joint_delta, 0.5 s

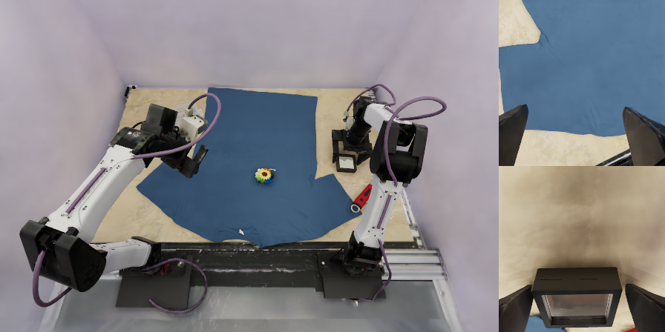R joints -9 128 96 -58 0 -4, 380 -368 13, -1 0 -100, -9 -100 0, 88. L joints -17 74 66 -52 5 16, 276 208 180, 44 -25 -86, -57 -82 -6, 89. Camera -110 11 855, 48 0 -88, 0 -100 0

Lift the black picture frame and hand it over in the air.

R501500501502500500440
